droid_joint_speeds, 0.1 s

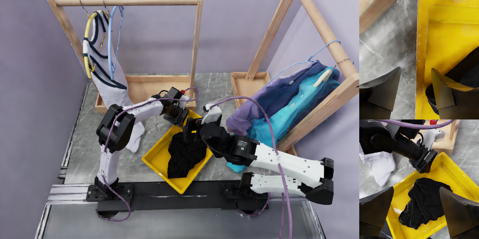R joints 66 58 53 -25 40 34, 204 -65 268, 86 36 -37, 29 -93 -23, 87. L joints -39 119 86 -31 9 -4, 347 1 48, 25 -39 -89, -61 -77 18, 57. Camera -176 7 952, 52 -2 -86, -2 -100 1

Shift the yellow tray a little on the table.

[0.00, 0.00, 0.00, 0.00, 0.00, 0.00, 0.00, -0.01, 0.06, 0.02, 0.05, -0.03, -0.05, 0.35]
